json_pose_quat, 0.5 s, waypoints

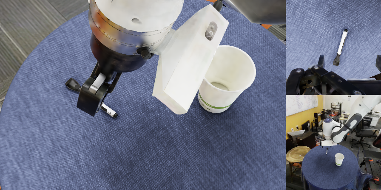R 639 -104 107, 11 -22 -97, 93 36 2, 88. Camera 764 115 540, -31 -34 -89, -74 67 0
{"arm": {"position": [0.639, -0.104, 0.107], "rotation": [0.108, 0.561, 0.818, -0.062], "gripper": 0.088}}

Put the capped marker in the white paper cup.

{"arm": {"position": [0.644, -0.107, 0.089], "rotation": [0.108, 0.631, 0.763, -0.088]}}
